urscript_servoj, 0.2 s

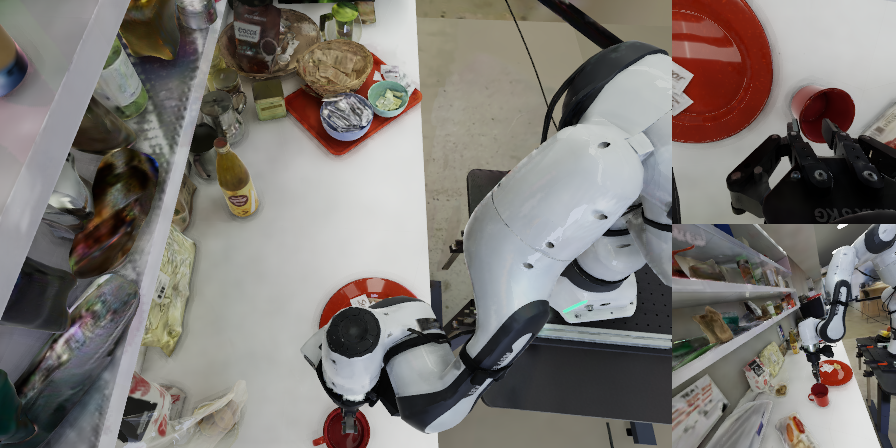R joints 15 24 15 -128 8 155 16, 478 307 116, -1 17 -98, -9 98 17, 35. Camera 496 369 1008, 3 -45 -89, -100 -8 0
servoj([0.2535, 0.4132, 0.2698, -2.2369, 0.1434, 2.7009, 0.2829])
rq_move(154)

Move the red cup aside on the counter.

servoj([0.2603, 0.4633, 0.2626, -2.2231, 0.1356, 2.7366, 0.2816])
